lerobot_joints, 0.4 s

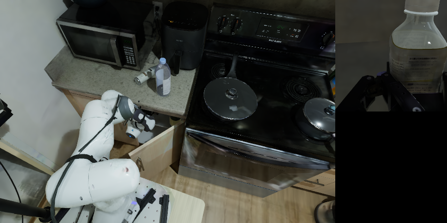R joints 29 94 -13 -72 -143 118 4, 713 114 -264, 98 -11 -17, -11 -99 0, 56. Camera -63 -241 892, 52 17 -83, 32 -95 0
{"j1.pos": 29.1, "j2.pos": 93.7, "j3.pos": -13.3, "j4.pos": -72.4, "j5.pos": -143.3, "j6.pos": 118.5, "j7.pos": 4.1, "grip.pos": 63}

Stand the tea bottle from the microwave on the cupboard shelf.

{"j1.pos": 27.1, "j2.pos": 95.6, "j3.pos": -12.0, "j4.pos": -69.3, "j5.pos": -145.0, "j6.pos": 118.5, "j7.pos": 2.7, "grip.pos": 19}
